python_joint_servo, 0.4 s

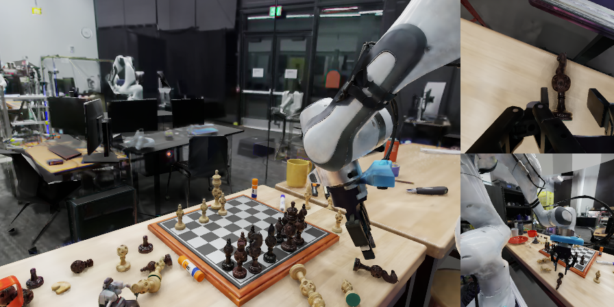R joints -40 -16 23 -155 -11 120 -32, 263 -149 64, -43 -16 -89, -36 93 0, 42. Camera 58 465 412, 72 -65 -24, -67 -74 3
arm.servo_j([-0.699, -0.276, 0.397, -2.709, -0.200, 2.098, -0.564])
arm.gripper.move(0.042)

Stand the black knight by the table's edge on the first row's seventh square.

arm.servo_j([-0.746, -0.208, 0.401, -2.773, -0.253, 2.220, -0.521])
arm.gripper.move(0.043)
